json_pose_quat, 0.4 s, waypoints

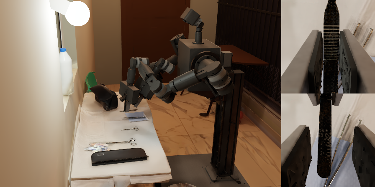R 375 0 114, 55 16 -82, 43 -90 11, 26. L 427 27 90, 13 -5 -99, 43 -90 10, 10. Camera 526 1775 833, -10 -93 -34, -99 10 0
{"right": {"position": [0.375, 0.000, 0.114], "rotation": [0.011, -0.927, -0.227, -0.298], "gripper": 0.026}, "left": {"position": [0.427, 0.027, 0.090], "rotation": [0.037, 0.973, 0.222, 0.061], "gripper": 0.010}}

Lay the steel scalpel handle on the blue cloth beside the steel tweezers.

{"right": {"position": [0.391, 0.005, 0.090], "rotation": [0.012, -0.928, -0.224, -0.298]}, "left": {"gripper": 0.000}}
